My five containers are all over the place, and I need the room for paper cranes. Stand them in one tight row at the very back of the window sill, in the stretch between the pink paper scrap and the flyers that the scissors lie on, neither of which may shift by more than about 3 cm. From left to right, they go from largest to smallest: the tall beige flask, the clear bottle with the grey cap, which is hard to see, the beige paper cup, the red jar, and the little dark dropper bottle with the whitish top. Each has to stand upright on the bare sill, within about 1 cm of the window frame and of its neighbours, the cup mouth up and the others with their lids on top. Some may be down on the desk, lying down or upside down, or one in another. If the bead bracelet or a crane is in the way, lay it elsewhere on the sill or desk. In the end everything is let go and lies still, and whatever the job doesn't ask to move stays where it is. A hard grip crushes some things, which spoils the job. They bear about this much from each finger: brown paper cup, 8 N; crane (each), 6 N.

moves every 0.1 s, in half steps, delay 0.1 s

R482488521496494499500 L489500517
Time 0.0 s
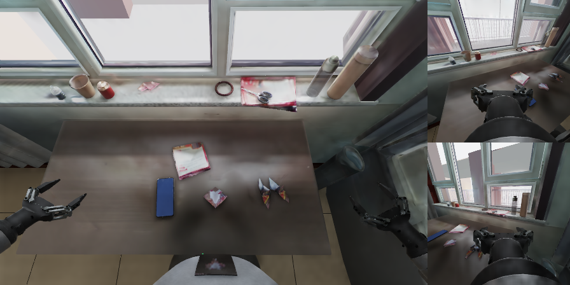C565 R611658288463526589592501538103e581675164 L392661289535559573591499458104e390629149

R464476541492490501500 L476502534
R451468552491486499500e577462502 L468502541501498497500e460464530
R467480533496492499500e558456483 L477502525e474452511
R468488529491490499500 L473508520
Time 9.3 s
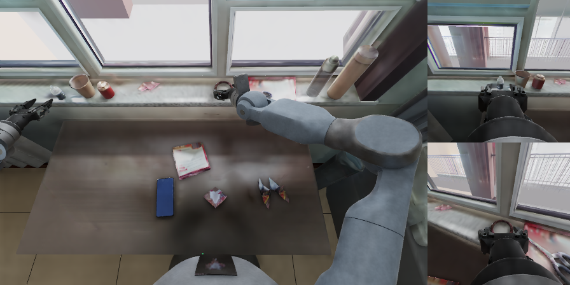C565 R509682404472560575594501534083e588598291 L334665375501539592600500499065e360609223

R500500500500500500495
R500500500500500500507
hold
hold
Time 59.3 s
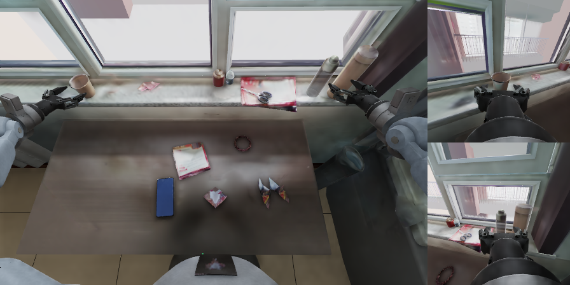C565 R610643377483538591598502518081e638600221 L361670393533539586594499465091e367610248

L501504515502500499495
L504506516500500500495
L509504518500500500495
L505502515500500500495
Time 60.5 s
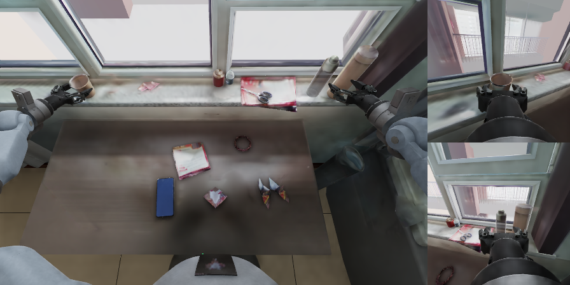C565 R610643377483538591598502518081e638600221 L363673399532539586594500465081e371612255

L502498499500500500495
L501496502500500500495
L503496501502500499495
L503496501502500499495
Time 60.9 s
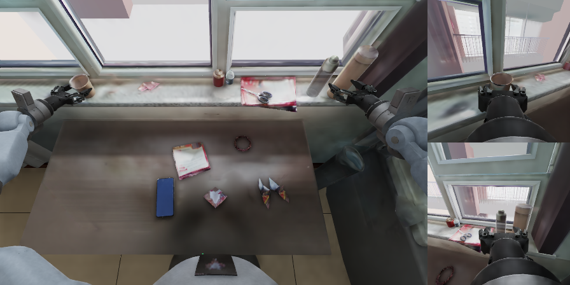C565 R610643377483538591598502518081e638600221 L363673399532539586594500465074e371612255

L502498499499500498495
L500500500499500498495
L500498500500500500495
hold
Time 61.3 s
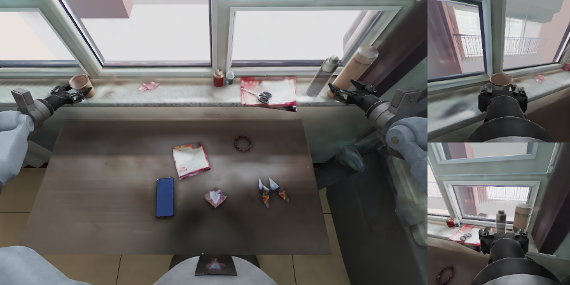C565 R610643377483538591598502518081e638600221 L363673399532539586594499465068e371612255

hold
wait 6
L515472501500500500495
L530442500500500500495
L556450503502502499495
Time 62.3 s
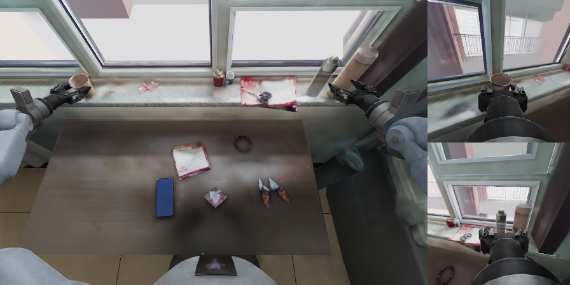C565 R610643377483538591598502518081e638600221 L364667399531539586594500466068e370610253

L577482502502502499508
L589500498
L563500498
L561498499
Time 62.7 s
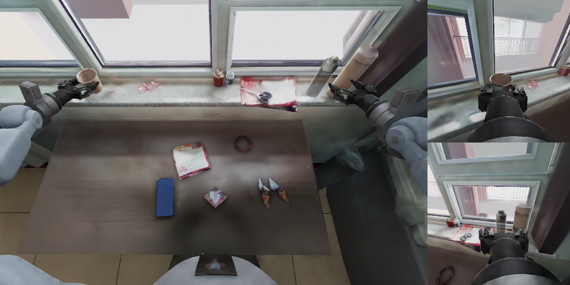C565 R610643377483538591598502518081e638600221 L378665399532539586594500465068e367607249

L564498500
L583498500
L561498499
L559496498
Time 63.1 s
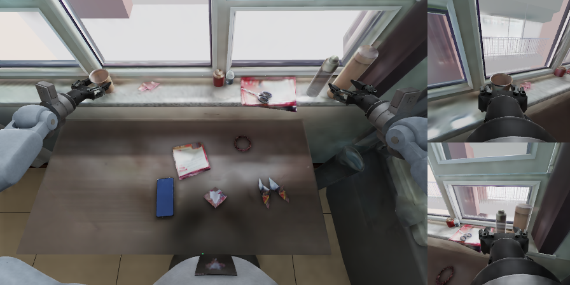C565 R610643377483538591598502518081e638600221 L390665399532539586594500465068e367606248

L564494500
L583494500
L562494501
L560496502
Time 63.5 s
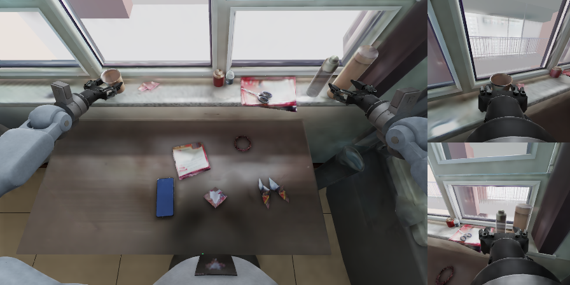C565 R610643377483538591598502518081e638600221 L402665398532539586594500465068e367606248

L565496504
L586496503
L562496501
L558498500
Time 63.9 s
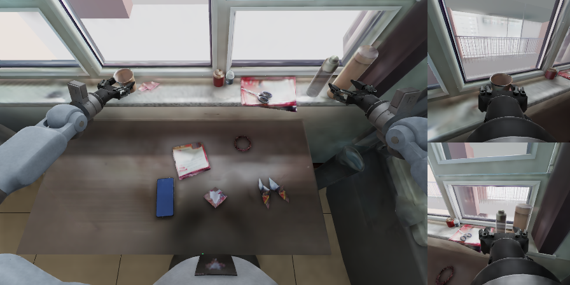C565 R610643377483538591598502518081e638600221 L415665399532539586594500465068e369605251

L563498505
L586498503
L560500502
L556504501
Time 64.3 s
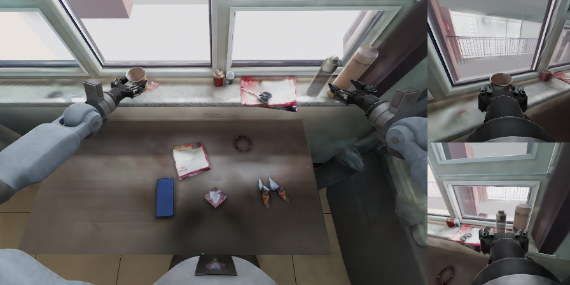C565 R610643377483538591598502518081e638600221 L427664400532539586594500465068e371605255

L563504505
L584502504
L558502502
L555504504
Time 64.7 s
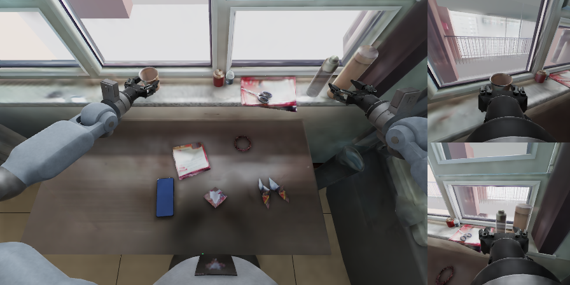C565 R610643377483538591598502518081e638600221 L439664401532539586594500465068e374606260

L562504505e518514527
L582504504e523514534
L556504503
L555506504
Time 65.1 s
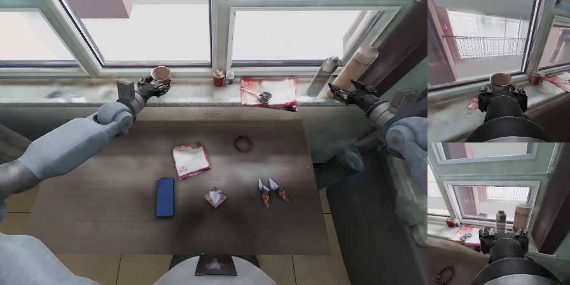C565 R610643377483538591598502518081e638600221 L451665402532539586594500465068e378607266

L560506508
L579506507
L553504504
L551504505
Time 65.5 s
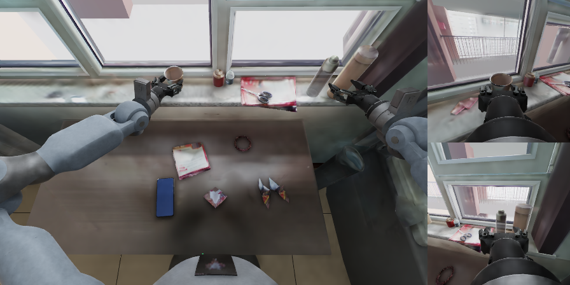C565 R610643377483538591598502518081e638600221 L463666403533539586594500465068e383608272

L560506508
L576506509
L550504508
L535504509
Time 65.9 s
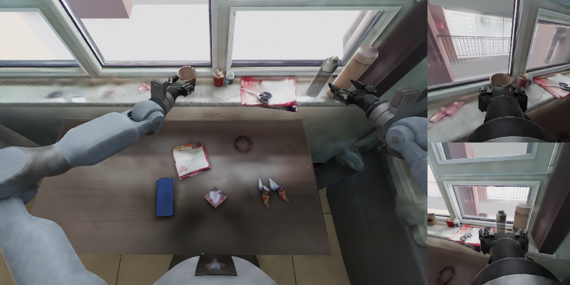C565 R610643377483538591598502518081e638600221 L475667404533539586593500464068e389609278

L533504509
L536504506
L527504505
L521502505
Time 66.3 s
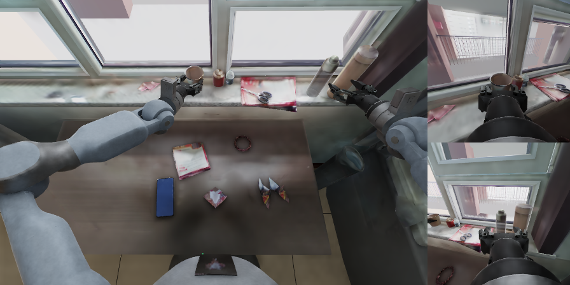C565 R610643377483538591598502518081e638600221 L482667405532539586594500465068e393609281

L518502504
L513502506
L510504505
L508502504
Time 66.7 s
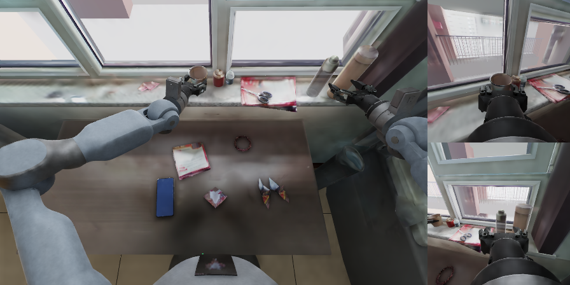C565 R610643377483538591598502518081e638600221 L485667405532539586594500465068e395610283

L510502503
L510502503
L510502503
L503502503
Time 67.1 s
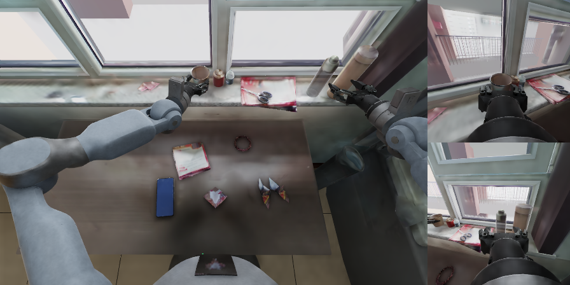C565 R610643377483538591598502518081e638600221 L487668406532539586594500465068e397610284

hold
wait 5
L505506507
L509512512
L509514514
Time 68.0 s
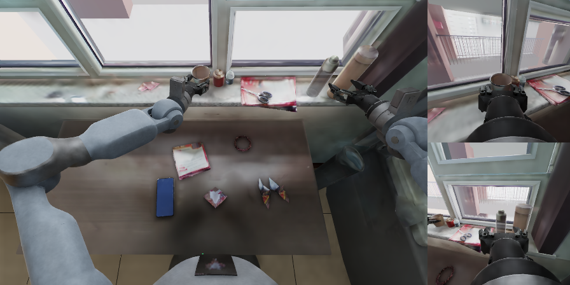C565 R610643377483538591598502518081e638600221 L488669407532539586594500465068e398611285

L506512511
L503506508
L501508504
L501510502
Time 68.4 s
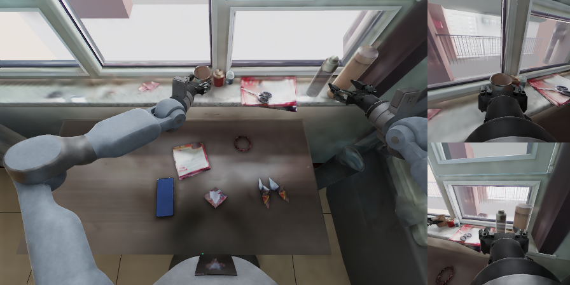C565 R610643377483538591598502518081e638600221 L489670409532539587594500466068e400612286

L503512501
L503510501
L503512501
L500508500
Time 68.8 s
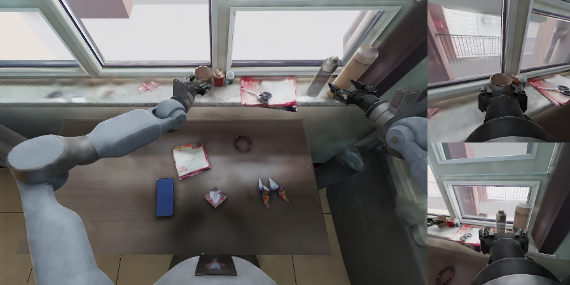C565 R610643377483538591598502518081e638600221 L489672409532538587594499466068e401612286

L500506500e503490503
L500504500e503490501
L499504498
L499504498
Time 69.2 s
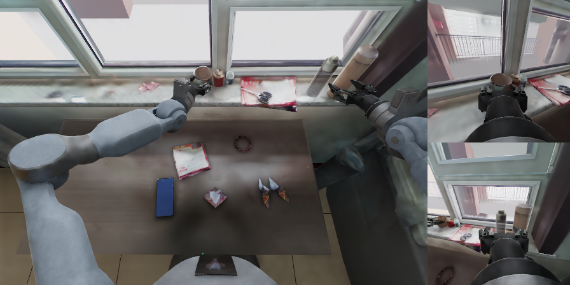C565 R610643377483538591598502518081e638600221 L489672409532538587594499466068e401612287

L499504498
L499504498
L499504498
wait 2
L499502498501502502517
L499502498501500502517
L501496502500500500512
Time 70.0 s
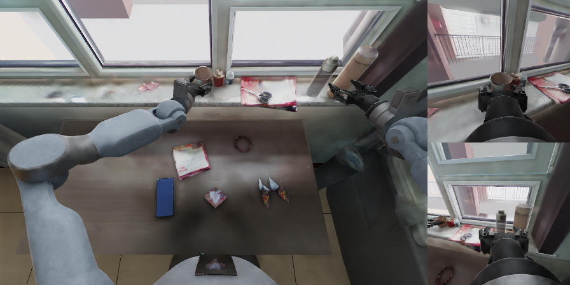C565 R610643377483538591598502518081e638600221 L489674409532539586594501465081e401612287

L504494501
L503494501
L501494502
L501496502
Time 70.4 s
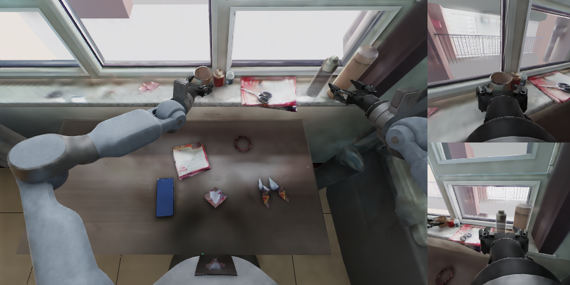C565 R610643377483538591598502518081e638600221 L489674409532539586594500465084e400611286

L491486476
L481476447501498497500
L489484457
L497492452
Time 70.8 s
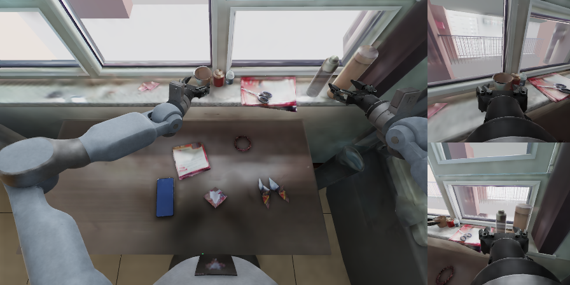C565 R610643377483538591598502518081e638600221 L486670403532538587594499466084e395610283

L488488445
L481488443
L491494452
L493468458498502501520
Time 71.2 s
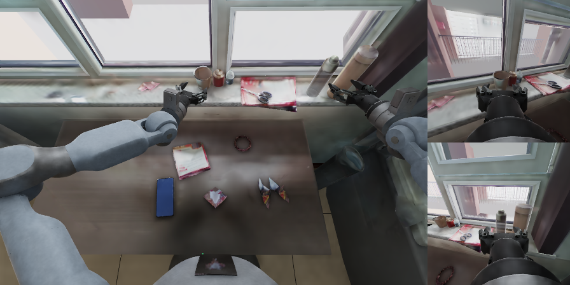C565 R610643377483538591598502518081e638600221 L483667393532538587594499466084e389607278

L489444457498502501520
L495452474502502499514
L502486489
L503506497
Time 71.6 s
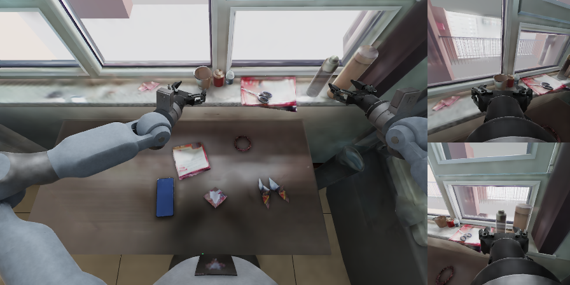C565 R610643377483538591598502518081e638600221 L482660388533538587594499465103e385604274

L499506498
L499506498
L499504498
hold
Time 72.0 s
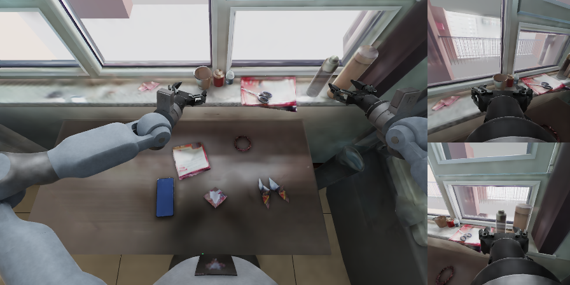C565 R610643377483538591598502518081e638599222 L482660388532538587594499465103e385605274

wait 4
R497512527
R493524551
R491532558
R498534554
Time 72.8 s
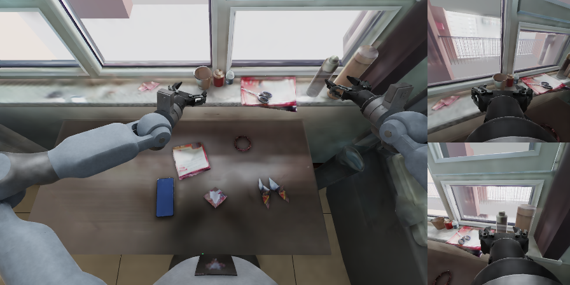C565 R608646385483537591598502518081e636595230 L482660388533538586594499465103e385605274

R501522532
R501516527
R496514531
R492512531
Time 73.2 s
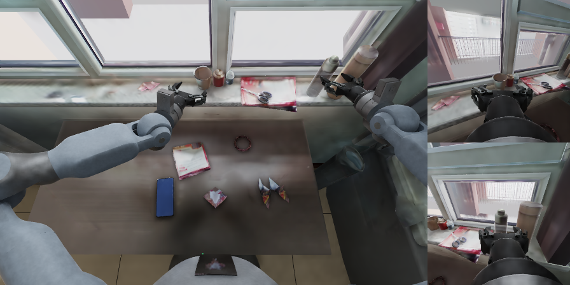C565 R608650392483538591598502518081e633592239 L482660388533538586594499465103e385605274

R500508517
R501506515
R497506516
R495506517
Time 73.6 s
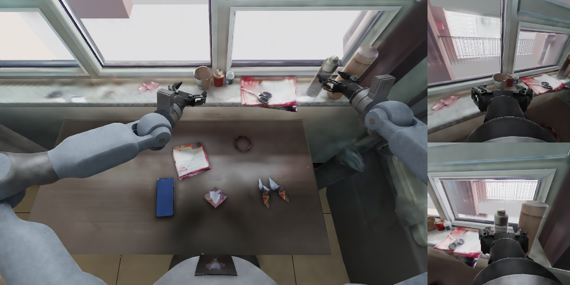C565 R607651395483538591598502518081e631591243 L482660388533538586594499465103e385605274

R498504513
R500504511
R498502511
R496504512
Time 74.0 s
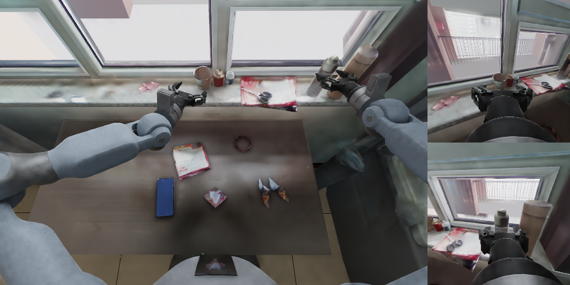C565 R607652398483538591598502518081e630590246 L482660388533538586594499465103e385605274

R495502510
R498502507
R499500504500500500460
R499500503500500500460
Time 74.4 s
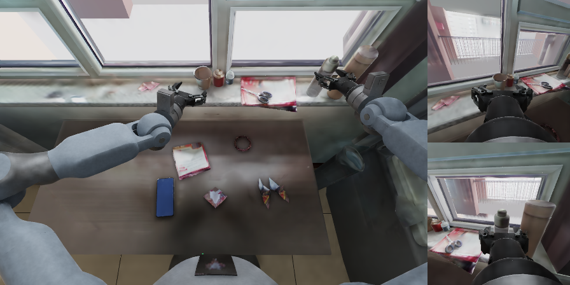C565 R607653399483538591598501517070e629590248 L482660388533538586594499465103e385605274

R498500501500500500460
R498500501500500500460
R498500501500500500460
R498500501500500500460
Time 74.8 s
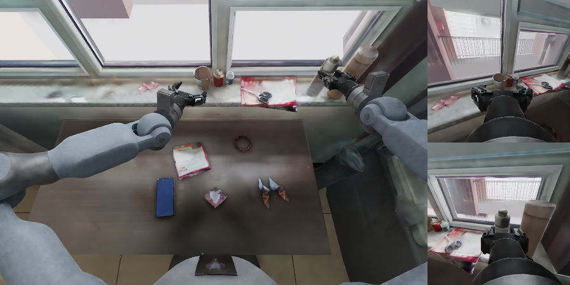C565 R607653399483538591598501518049e629590248 L482660388533538586594499465103e385605273

R498500501500500500460
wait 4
R488472496 L486500497
R476444492 L473500491
R479446495 L478500493
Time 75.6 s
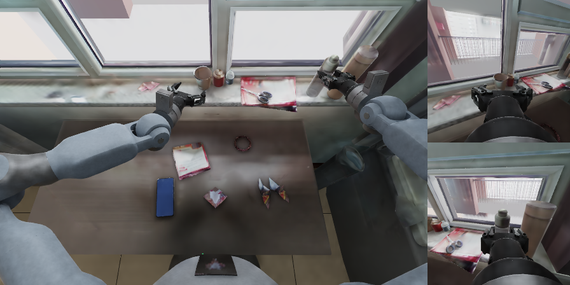C565 R604649398484539591599501517048e630589247 L479661387532538587594499465103e383605272

R462470488 L487494494
R445492477500498500490 L487492492
R424492472 L478494493
R451492482 L488496496
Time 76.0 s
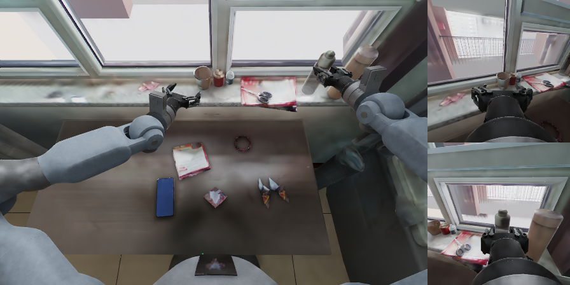C565 R595645395483538591598501518048e630588245 L475660386532539586594499465103e381604269

R449492482 L488494496
R443490478500498500490 L483494493
R425488474 L478494493
R447490483 L488496496
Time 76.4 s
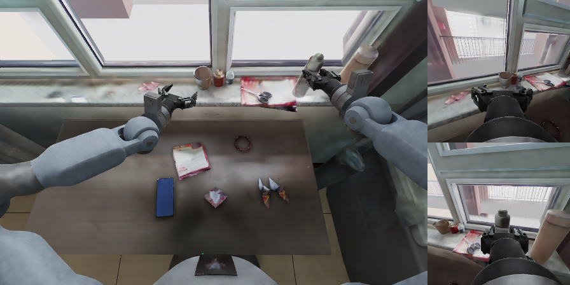C565 R584644391482539590598501519048e630587244 L471660385532539586594499465103e378604266

R444492482503496501490 L488494496
R439490479 L483494493
R425490474500496500490 L478494493
R444490482 L487496494
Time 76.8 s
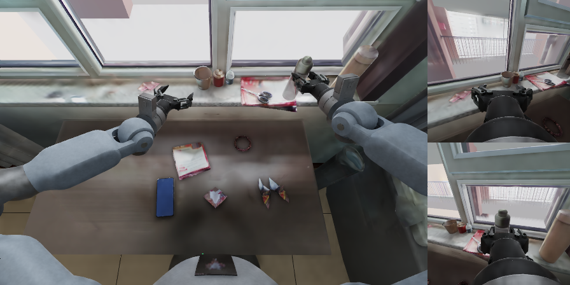C565 R573643387481538590598501520048e629586245 L468660383532539587594499465103e376604263

R447488483e498504505 L487496494
R441490479500498500490e497502510 L483494493
R425492474 L479494495
R447496483 L488494496
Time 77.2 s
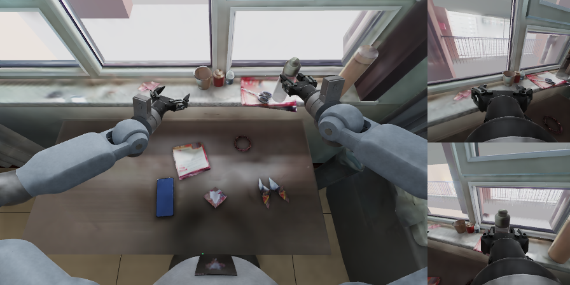C565 R561642383480539590598501521048e628585248 L464659382532538586594499465103e374604260

R445494484502496499490 L488496496
R440496481 L485496493
R423496477500494500490 L478496493
R445496484 L487494494
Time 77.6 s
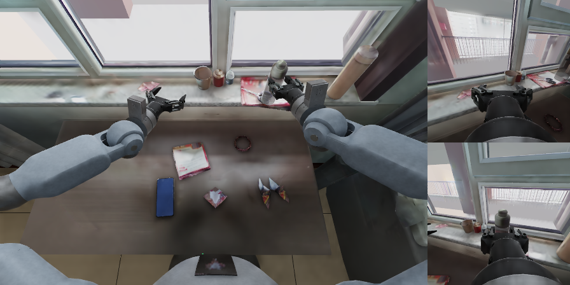C565 R549641380478538590597501523048e625583252 L461659381532539586594499465103e372604257

R449496489 L488494496
R438496488 L483494493
R422494484501496502490 L478496493
R449496489 L486496497
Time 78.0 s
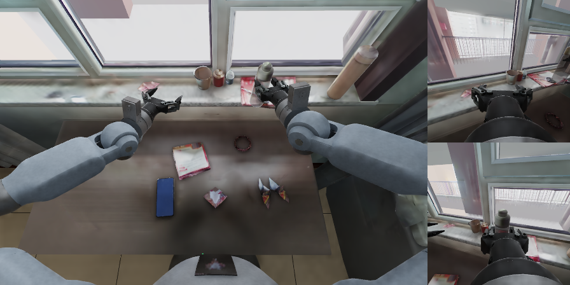C565 R537640377477538590597501524048e621581258 L457659380532539587594499465103e370604254

R450498492500496500490 L488494496
R438498495 L483494493
R423494494 L478494493
R447496496 L487496494
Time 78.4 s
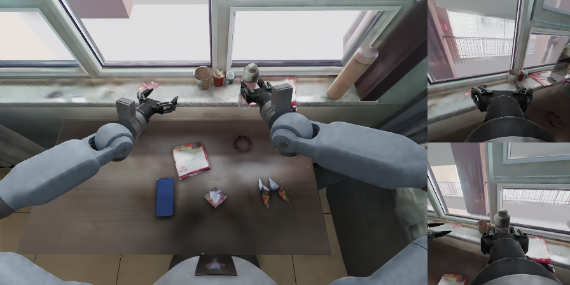C565 R525640376476538589597501525048e615579265 L454659378532539586594499465103e368604250

R449498499500496500490e475504530 L488494496
R440500505e467506538 L485496493
R425500506502496499490 L478494493
R451498505 L486496497
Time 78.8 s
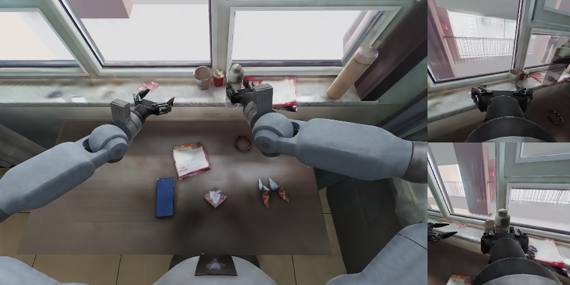C565 R512640376474538589596501528048e607579273 L451658377532539586594499465103e367604247

R455500512 L488494496
R444500520500498500490 L483496493
R426500518 L478496493
R457500516 L486496497
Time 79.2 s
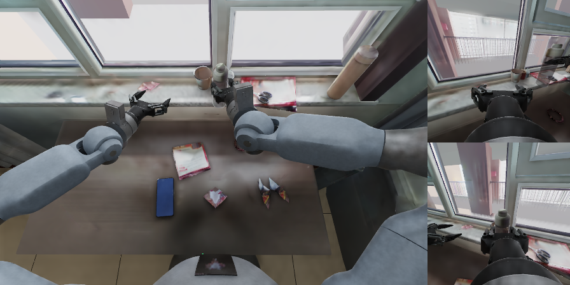C565 R501641379473538588596501529048e598579280 L447658376532539586594499465103e366605244

R456502520501498502490 L488494496
R450502531 L483494493
R436502534502498499490 L478494493
R458500524 L485496495
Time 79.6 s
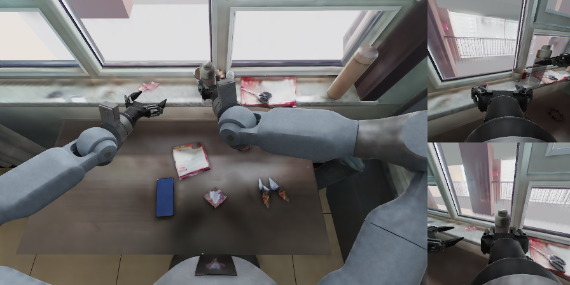C565 R489642383471538588595501531048e589580286 L444658374532539586594499465103e364605240

R460502525500498500490 L487496494
R450504533 L485496493
R436504536503498501490 L478494493
R458502526 L486494497
